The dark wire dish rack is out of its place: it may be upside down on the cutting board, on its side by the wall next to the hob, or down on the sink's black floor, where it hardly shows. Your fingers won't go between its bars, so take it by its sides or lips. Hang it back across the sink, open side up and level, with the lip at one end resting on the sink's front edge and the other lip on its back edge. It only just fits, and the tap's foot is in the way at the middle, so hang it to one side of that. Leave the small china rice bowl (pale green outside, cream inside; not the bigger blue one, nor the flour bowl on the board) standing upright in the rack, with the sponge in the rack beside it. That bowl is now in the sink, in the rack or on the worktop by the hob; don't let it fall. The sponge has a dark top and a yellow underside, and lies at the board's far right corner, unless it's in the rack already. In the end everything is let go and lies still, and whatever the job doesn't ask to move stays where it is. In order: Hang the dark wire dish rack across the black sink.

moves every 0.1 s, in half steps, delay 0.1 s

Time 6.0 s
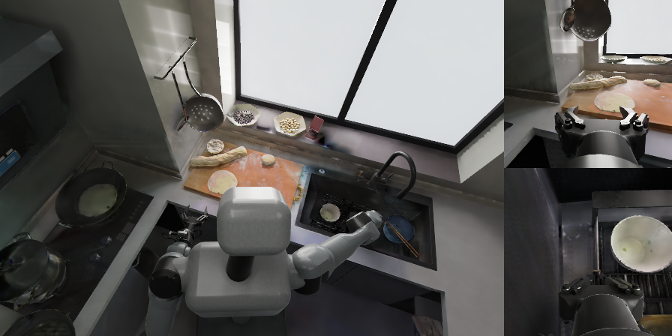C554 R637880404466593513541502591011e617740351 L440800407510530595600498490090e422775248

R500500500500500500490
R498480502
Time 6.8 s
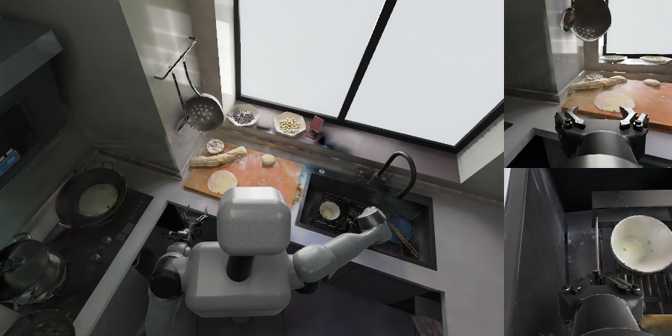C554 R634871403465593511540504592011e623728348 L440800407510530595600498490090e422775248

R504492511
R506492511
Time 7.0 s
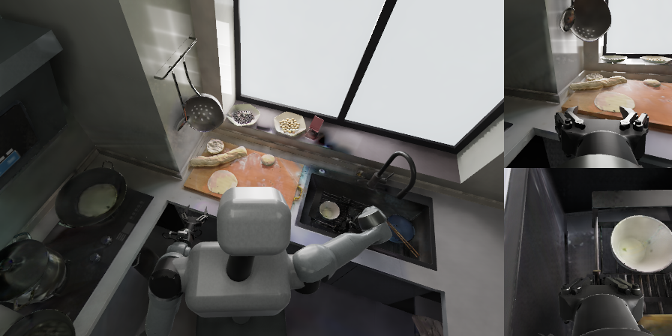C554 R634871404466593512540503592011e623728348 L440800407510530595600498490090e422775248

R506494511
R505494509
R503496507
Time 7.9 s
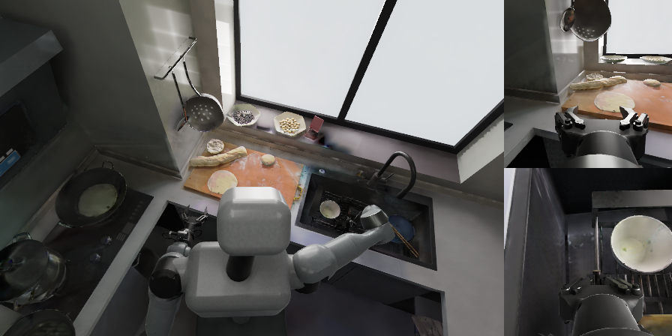C554 R634866404466593511540504592011e626723345 L440800407510530595600498490090e422775248

R473384508504508503490
R458384510504508503490
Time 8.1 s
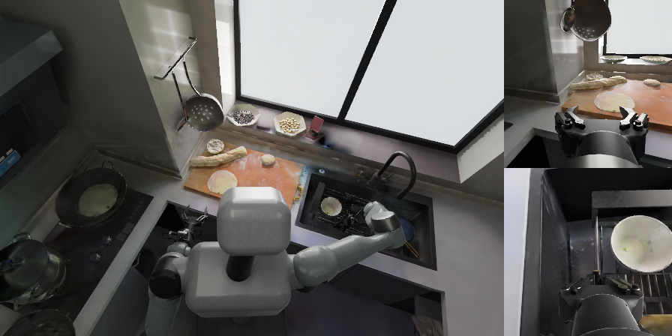C554 R632856404467594512542503591011e630715338 L440800407510530595600498490090e422775248

R451384517506510503490
R441388532505516505490
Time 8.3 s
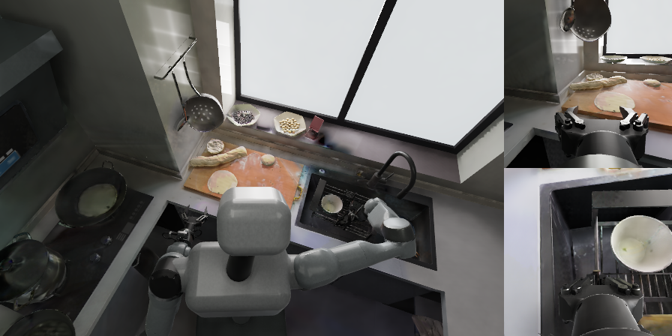C554 R629845403468594512544504589011e633711328 L440800407510530595600498490090e422775248

R435392543505520505490
R442420554506524503490
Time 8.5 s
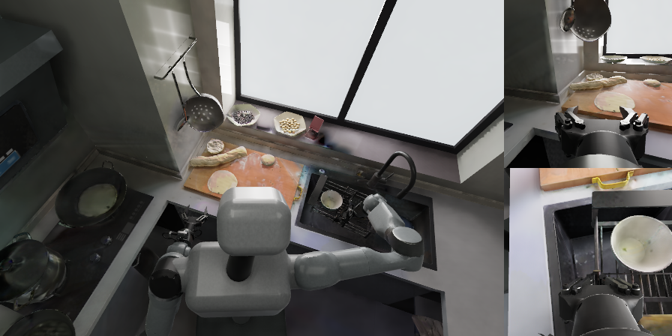C554 R624835405468594514551504586011e635710319 L440800407510530595600498490090e422775248

R444444563506530503490
R464472541504520501490
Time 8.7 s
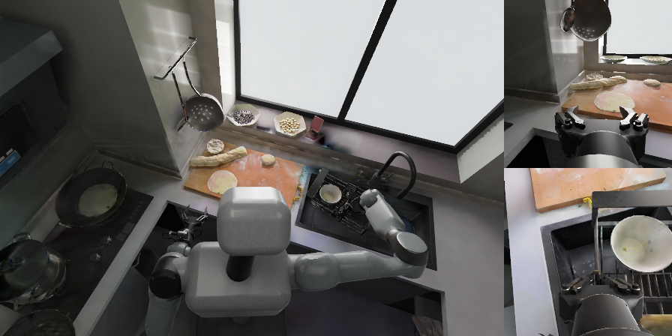C554 R619828411469593519560503580011e636710315 L440800407510530595600498490090e422775248

R470488538502520500490
R471496546500530500490
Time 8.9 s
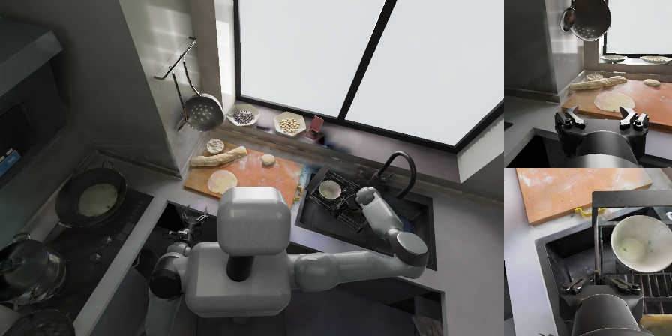C554 R616826415471593523566503575011e636710315 L440800407510530595600498490090e422775248

R472502551500534498490
R469504548500532500490
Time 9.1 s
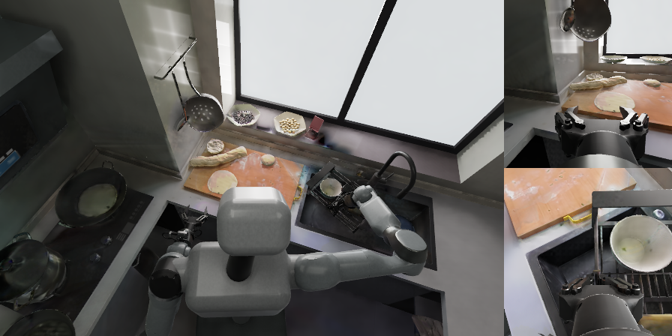C554 R615826420474593527576502565011e635710318 L440800407510530595600498490090e422775248

R474508541498532500490
R480508538498532498490
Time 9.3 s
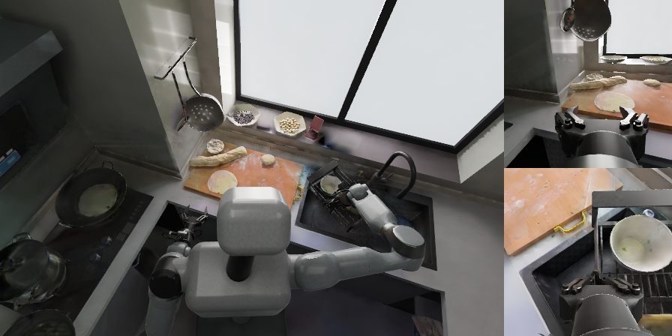C554 R613826425478593530584502554011e635709321 L440800407510530595600498490090e422775248

R481506536498532498490
R481506534498532500490
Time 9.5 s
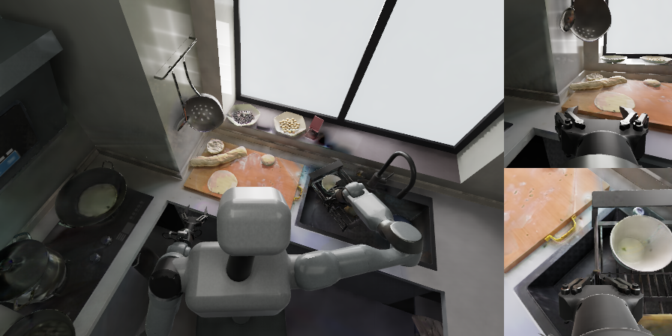C554 R612827429482593533591502542011e634708324 L440800407510530595600498490090e422775248

R484504530500532500490
R488502527500534498490
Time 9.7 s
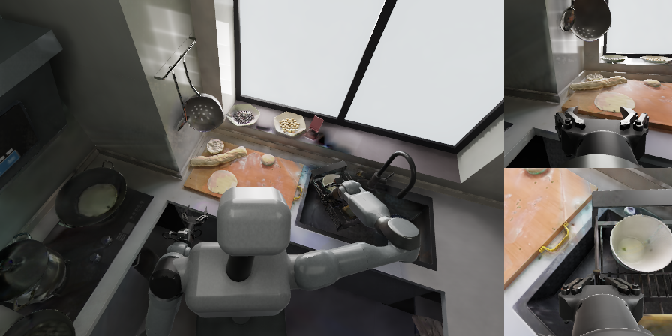C554 R611827432486593535595503530011e633708327 L440800407510530595600498490090e422775248

R489500523498534498490e488482539
R487498522498532500490e485478544
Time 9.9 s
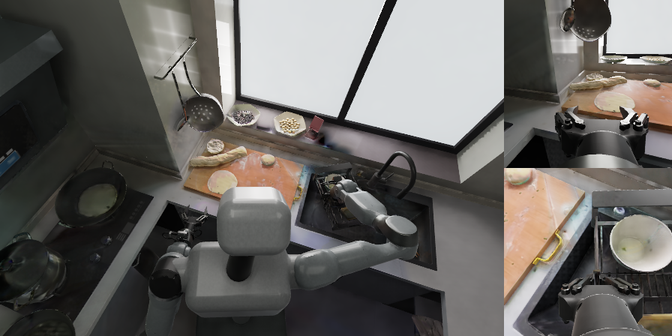C554 R611827434492593536599503516011e633708330 L440800407510530595600498490090e422775248

R490492527500530498490
R494488529500530498490
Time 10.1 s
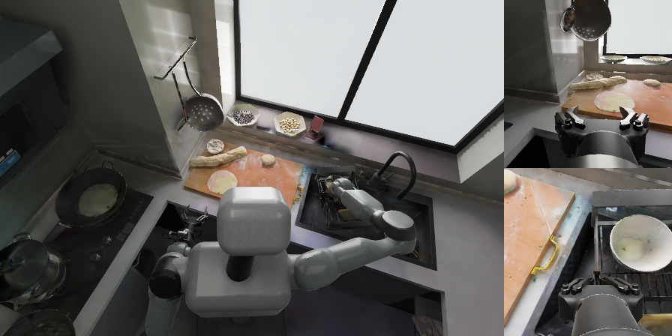C554 R611827436496593537600503503011e631706334 L440800407510530595600498490090e422775248

R489494517500518498490
R490498513500514498490
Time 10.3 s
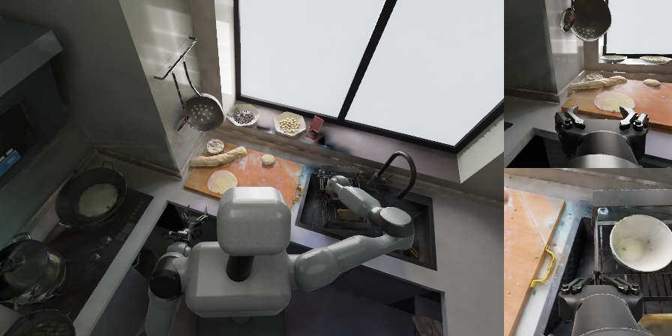C554 R611826439500593537600503492011e630705337 L440800407510530595600498490090e422775248

R494498511500520500490
R494498513498520500490e485484534
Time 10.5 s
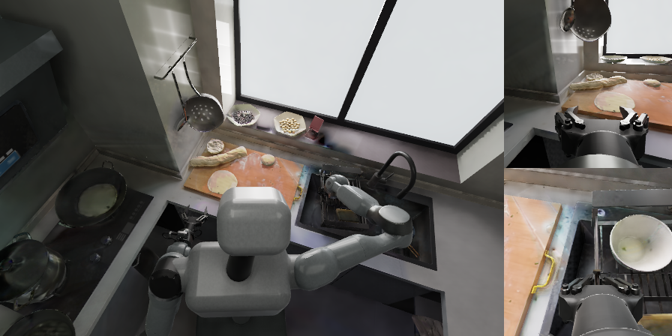C554 R611826439503593537599503485011e630705338 L440800407510530595600498490090e422775248

R496496516500522498490e482482538
R499494518501524496490
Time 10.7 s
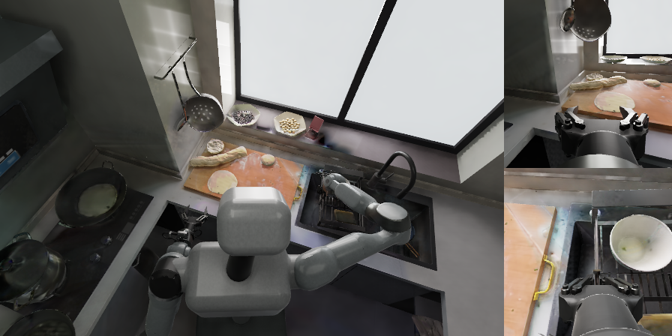C554 R611826440506593536597504476011e628704341 L440800407510530595600498490090e422775248

R498496514500516498490
R495500507
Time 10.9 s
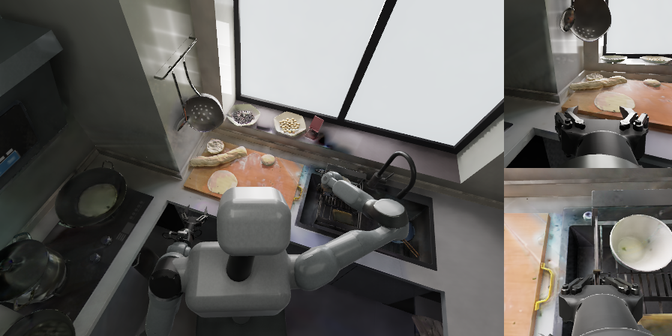C554 R611825442509593536595503468011e627703344 L440800407510530595600498490090e422775248

R498502502
hold
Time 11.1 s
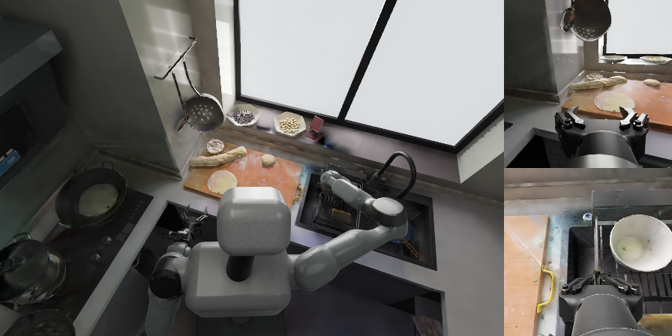C554 R611825442510593536594503467011e627703344 L440800407510530595600498490090e422775248

hold
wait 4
R496528497
